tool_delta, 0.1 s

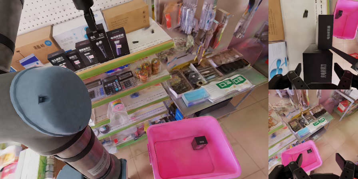R 415 327 180, 15 87 48, 96 0 -29, 88. L -233 314 587, 0 100 0, 28 0 -96, 87. Camera 463, -13 80 59, 99 16 0

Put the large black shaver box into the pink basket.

L501500505500500500460
